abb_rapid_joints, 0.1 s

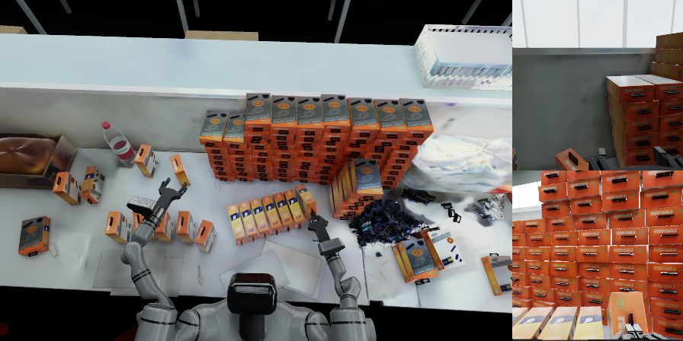R joints 1 118 -91 -44 -23 -46 31, 455 -251 128, 95 28 -14, 29 -96 -1, 2. L joints -12 -119 48 86 110 56 -122, 518 324 289, 93 -25 -26, -26 -96 0, 66. Camera -21 -10 1352, 49 1 -87, 2 -100 0
T_ROB_R: MoveAbsJ [0.9,117.8,-91.3,-43.6,-22.8,-45.8,30.7], vmax, fine, tool0;
T_ROB_R: g_MoveTo 1.5;
T_ROB_L: MoveAbsJ [-11.8,-118.8,48.3,86.1,110.1,56.1,-121.5], vmax, fine, tool0;
T_ROB_L: g_MoveTo 65.6;

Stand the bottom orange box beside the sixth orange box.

T_ROB_R: MoveAbsJ [-3.5,115.4,-96.0,-48.9,-25.6,-39.2,35.1], vmax, fine, tool0;
T_ROB_R: g_MoveTo 0.2;
